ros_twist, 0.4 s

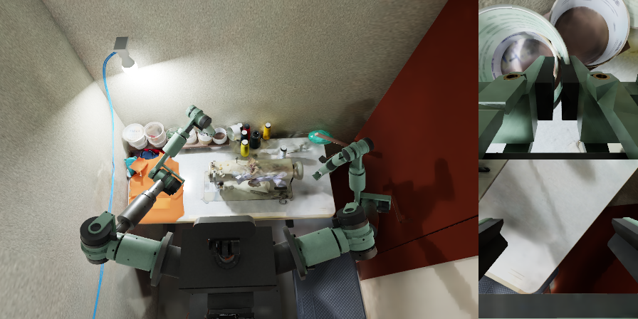R 413 -454 188, 28 0 -96, 61 -77 17, 75. L 667 110 150, 27 -14 -95, -47 -88 0, 5. Camera -187 -37 1428, 48 -1 -88, -3 -100 -1

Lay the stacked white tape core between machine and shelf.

right_twist: {linear: {x: 0.000, y: 0.000, z: 0.000}, angular: {x: 0.00, y: 0.00, z: 0.00}}
right_gripper: {position: 0.075}
left_twist: {linear: {x: -0.038, y: 0.011, z: 0.064}, angular: {x: -0.01, y: -0.01, z: 0.00}}
left_gripper: {position: 0.000}
